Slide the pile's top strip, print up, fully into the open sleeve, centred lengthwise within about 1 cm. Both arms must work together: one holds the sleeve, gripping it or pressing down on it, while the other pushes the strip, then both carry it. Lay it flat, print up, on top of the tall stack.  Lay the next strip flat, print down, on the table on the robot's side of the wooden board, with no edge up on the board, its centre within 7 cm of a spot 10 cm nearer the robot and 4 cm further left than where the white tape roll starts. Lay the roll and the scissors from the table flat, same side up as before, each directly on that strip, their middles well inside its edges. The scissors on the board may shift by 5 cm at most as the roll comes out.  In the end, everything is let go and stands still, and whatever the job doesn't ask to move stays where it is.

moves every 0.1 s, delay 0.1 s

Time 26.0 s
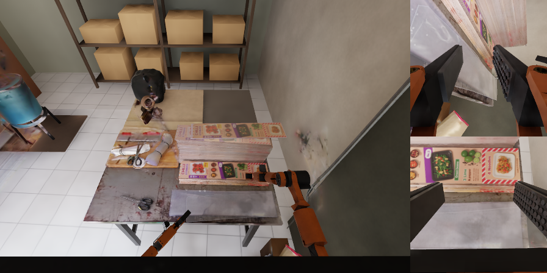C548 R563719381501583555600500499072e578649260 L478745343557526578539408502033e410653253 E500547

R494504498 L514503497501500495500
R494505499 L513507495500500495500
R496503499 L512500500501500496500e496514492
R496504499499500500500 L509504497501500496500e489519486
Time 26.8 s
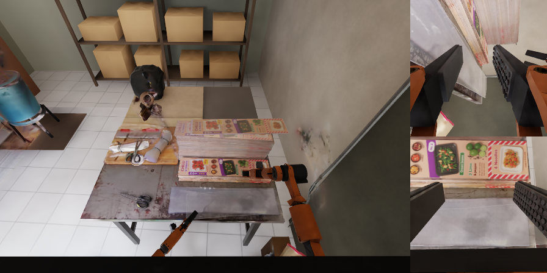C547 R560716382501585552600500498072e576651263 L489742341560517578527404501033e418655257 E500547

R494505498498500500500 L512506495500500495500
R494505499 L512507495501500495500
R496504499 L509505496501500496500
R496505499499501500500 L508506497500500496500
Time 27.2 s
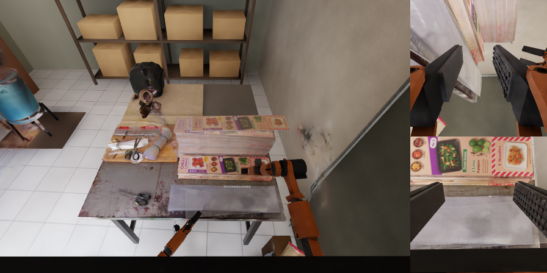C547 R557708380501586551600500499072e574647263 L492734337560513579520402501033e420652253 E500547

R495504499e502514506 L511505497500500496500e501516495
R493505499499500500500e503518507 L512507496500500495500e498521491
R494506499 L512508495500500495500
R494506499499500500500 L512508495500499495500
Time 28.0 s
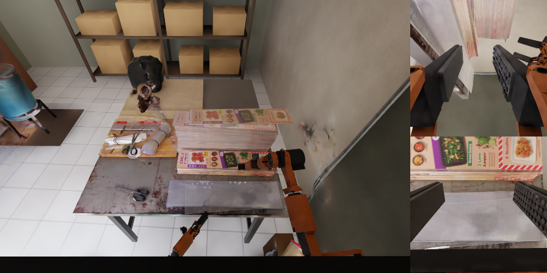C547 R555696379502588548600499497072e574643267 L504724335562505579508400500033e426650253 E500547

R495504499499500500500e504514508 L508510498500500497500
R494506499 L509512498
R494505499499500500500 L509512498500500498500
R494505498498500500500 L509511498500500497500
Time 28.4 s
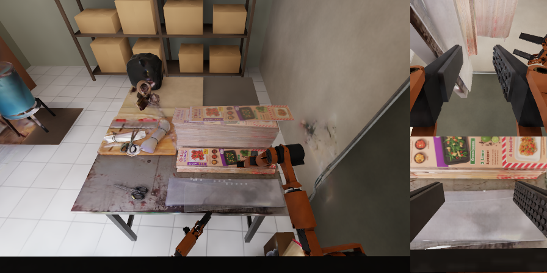C548 R550695377502588547600499498072e571647269 L504725334561502579504400499033e425653251 E500547

R494505499 L509512498
R494505499e503515509 L509511498500500498500
R496504499e506510507 L506507498
R497504500499500500500 L504508499
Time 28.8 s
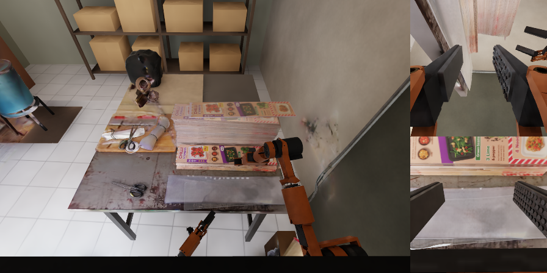C547 R547690380501589546600500500072e572644275 L509722335560500580501400500033e430652252 E500547

R497503499 L504509500e508507505
R496502499 L507505502e509506506
R496503500 L502512498
R497503499499500500500e504508508 L504507500
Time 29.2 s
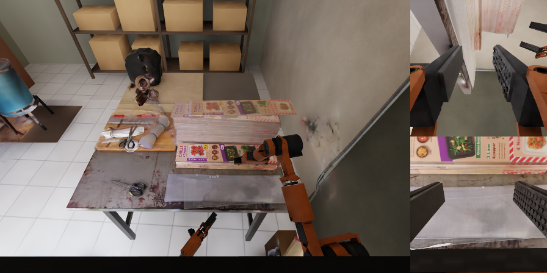C547 R546684378501589545600499499072e571640275 L509720333560501580502400500033e432647252 E500547

R497503499e506508508 L504507501
R499502500 L503506500
R498502500 L502506499e506504506
R498502500 L502505500
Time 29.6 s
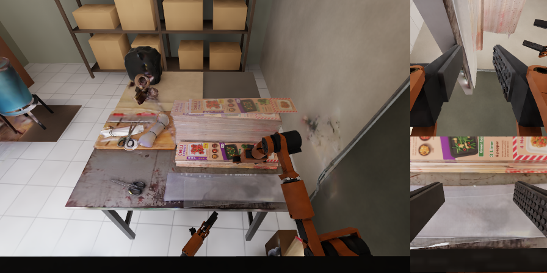C547 R548683378501590544600499498072e575640277 L514720333561501579501400500033e436647254 E500547

R498502500 L502505501
R498502499499500500500 L502504500
R498502500e505505507 L502505500
R498501500e506504507 L502505500
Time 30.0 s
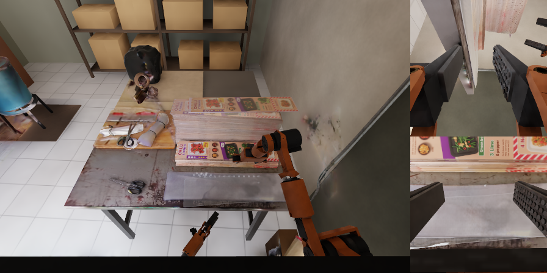C548 R543682379501590544600500497072e571641279 L511721334562501579501400500033e433649257 E500547

R499502500 L502505500
R499502500 L502504500
R498502500 L502505500
R498501499 L502505500
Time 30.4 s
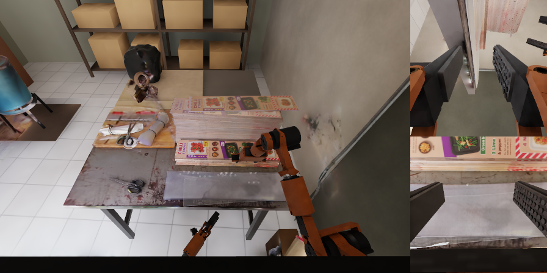C548 R543681379502590544600499497072e571641280 L512720334562500579501400500033e433648257 E500547

R498502499499500500500 L502505500
R499502500e504504507 L502503500
Re505503505 L501502500
hold
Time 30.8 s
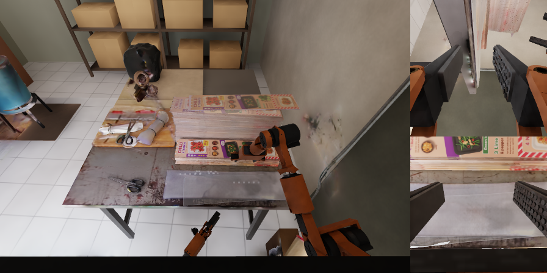C547 R542678380501590543600500498072e572638283 L513718335561500579501400500033e435646257 E500547

hold
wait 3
R500506502499500500500 L500501502
R501511503498500500500 L500501503
R502513504497500500500 L500501504
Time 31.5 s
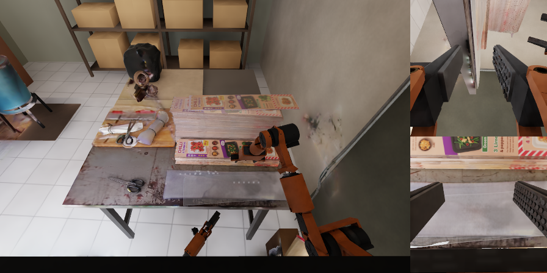C547 R542680380501591541600499498072e573638284 L513718336561500579501400500033e435646258 E500547

R502514505497499500500 L500502504
R502514505497499500500 L501502504
R502513504 L501501505
R501513505498500500500 L500501505
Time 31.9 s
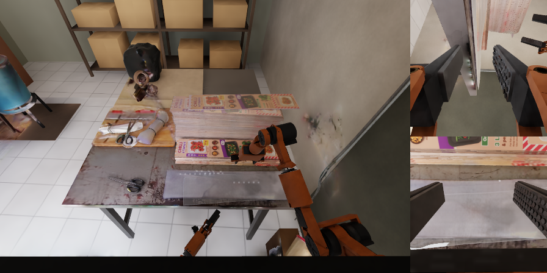C547 R543685382501593538600499499072e573637286 L513718338561501579501400500033e435646259 E500547

R501509503e505498507 L500502503
R501509504498500501500e505499507 L500502502
R502512504497500500500 L501501503
R502513504497500500500 L501501504
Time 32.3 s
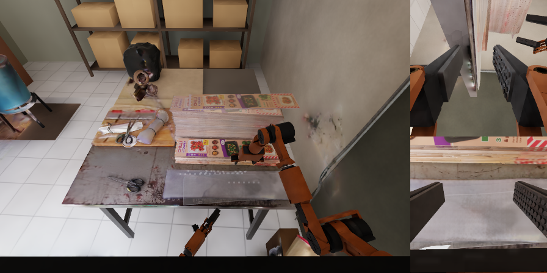C547 R542684381501594534600499499072e573630286 L511712336561500579501400500033e433641257 E500547

R501513505498500500500 L500501505
R501514505498500500500 L500502505
R502513505497499500500 L500501504
R502513505497499500500 L500501504
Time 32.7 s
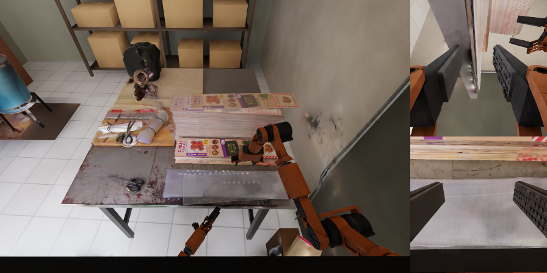C547 R543689383501595531600499500072e573628289 L511712338561500579501400500033e433641258 E500547

R501509504 L500502503
R501509503498500500500 L500502501
R501512504
R501513505498500500500
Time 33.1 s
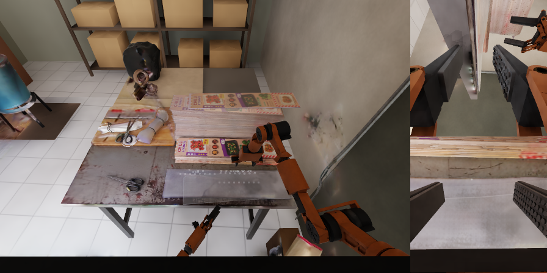C547 R544693385501596528600499500072e573626292 L511711339561500579501400499033e433640258 E500547

R502513504497500500500
R502512505497500500500
R501513505
R501513505498500500500
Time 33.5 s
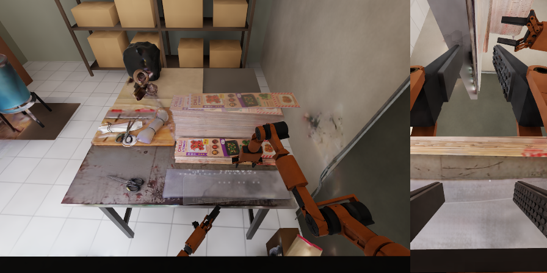C547 R545699386501597524600499500072e573623295 L511711339561500579501400500033e433640258 E500547

R501513503e503491509
R501512504498500500500
R502514503
R501513504498500500500
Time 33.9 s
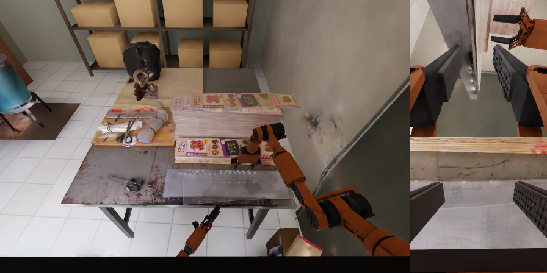C547 R545704388501598522600499500072e573621298 L511711339561500579501400500033e433640258 E500547

R501514503
R501508503
R500508498
R500512494499499501500
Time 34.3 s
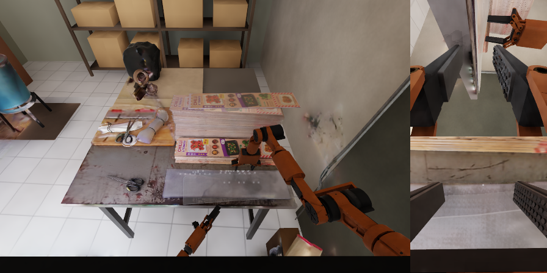C547 R546708389501598520600499500072e572619299 L511711339561500579501400500033e433640258 E500547

R500512494
R500508491
R500504488
R501503486
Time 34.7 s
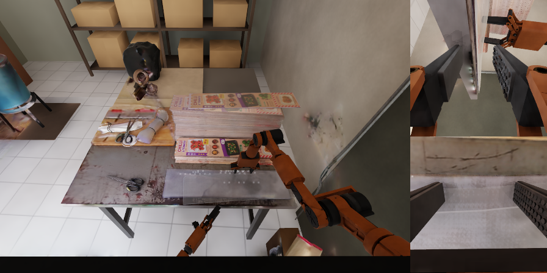C547 R544712385499598519600501501072e573622297 L511711339561500579501400500033e433640258 E500547

R501503489
R500502490
R500501490
R501501490
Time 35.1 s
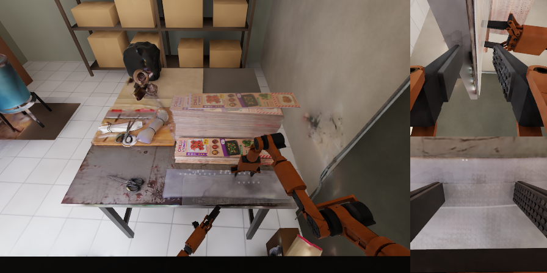C547 R544712380499598519600501501072e574626293 L511711339561500579501400500033e433640258 E500547

R501501491
R500501492
R500501493
R500501495
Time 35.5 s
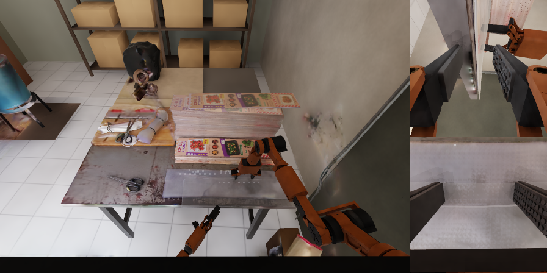C547 R544712377499598519600501501072e574628289 L511711339561500579501400500033e433640258 E500547

R501501495
R501501495
R500501495
R500500496
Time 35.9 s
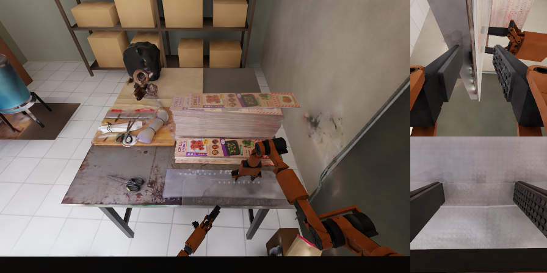C547 R545712375499598519600501501072e575630287 L511711339561500579501400500033e433640258 E500547

R500500496
R500501495
R500501495
R501501495
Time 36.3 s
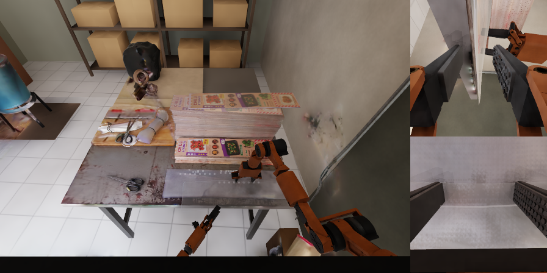C547 R544712373499598519600501501072e575631286 L511711339561500579501400500033e433640258 E500547

R501501495
R500501495
R500500495
R500500496
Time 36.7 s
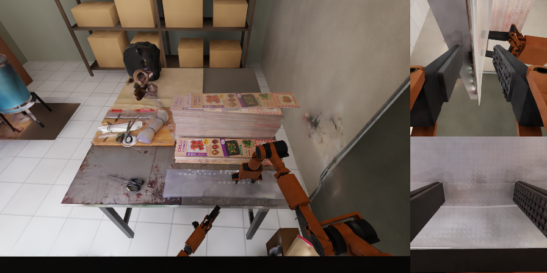C547 R545712371499598519600501501072e575632284 L511711339561500579501400500033e433640258 E500547

R500501498
hold
hold
hold
R499495501 L500500500500500500466
